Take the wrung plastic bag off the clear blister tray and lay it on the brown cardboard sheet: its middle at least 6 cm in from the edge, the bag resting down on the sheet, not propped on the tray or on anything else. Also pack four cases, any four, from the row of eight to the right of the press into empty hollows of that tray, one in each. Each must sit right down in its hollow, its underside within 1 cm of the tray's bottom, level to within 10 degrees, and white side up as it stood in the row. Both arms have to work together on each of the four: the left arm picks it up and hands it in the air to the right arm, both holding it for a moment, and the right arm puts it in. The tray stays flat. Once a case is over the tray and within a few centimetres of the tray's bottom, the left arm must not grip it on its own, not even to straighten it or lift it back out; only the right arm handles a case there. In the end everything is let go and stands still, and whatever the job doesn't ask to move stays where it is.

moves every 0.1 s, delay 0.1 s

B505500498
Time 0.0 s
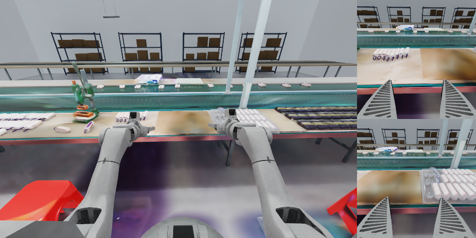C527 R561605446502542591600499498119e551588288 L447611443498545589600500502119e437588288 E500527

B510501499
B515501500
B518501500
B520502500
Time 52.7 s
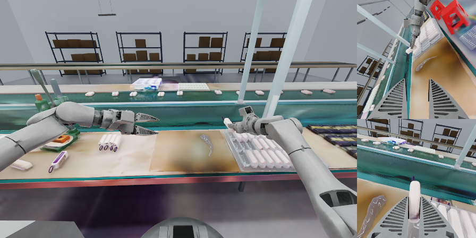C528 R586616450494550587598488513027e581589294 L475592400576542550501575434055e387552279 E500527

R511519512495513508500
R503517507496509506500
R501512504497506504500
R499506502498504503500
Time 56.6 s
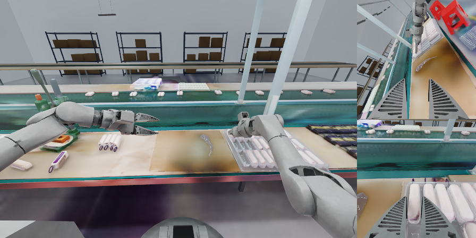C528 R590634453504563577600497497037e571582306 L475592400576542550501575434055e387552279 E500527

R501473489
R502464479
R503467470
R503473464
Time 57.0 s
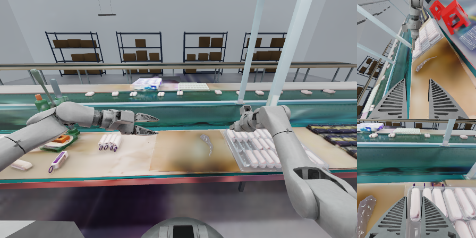C528 R589621448504563578600497498037e572583304 L475592400576542550501575434055e387552279 E500527

R502482467
R502488473
R502495482
R502499489
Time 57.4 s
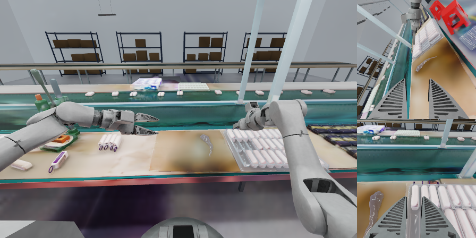C528 R590613436504563578600497498037e575587299 L475592400576542550501575434055e387552279 E500527

R502501494
R505502497
R504502498
R501502498
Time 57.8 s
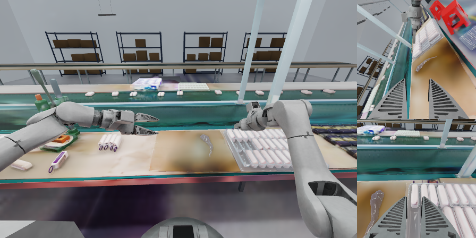C528 R590612435504563578600497497037e576588298 L475592400576542550501575434055e387552279 E500527

R501502499
R502503499
R501502499
hold
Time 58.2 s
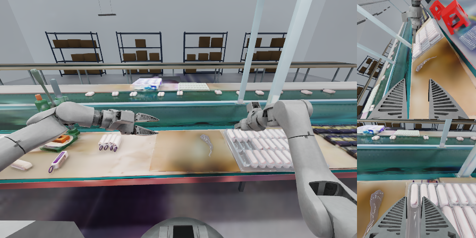C528 R590613435504563577600497497037e577588298 L475592400576542550501575434055e387552279 E500527

hold
hold
hold
hold
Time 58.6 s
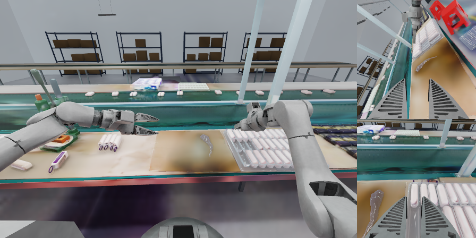C528 R590613434504563577600497497037e577588298 L475592400576542550501575434055e387552279 E500527

hold
hold
hold
hold
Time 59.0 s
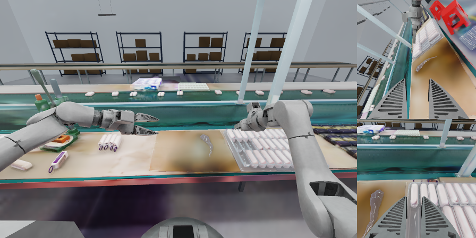C528 R590613434504563577600497497037e577588298 L475592400576542550501575434055e387552279 E500527

hold
hold
hold
hold
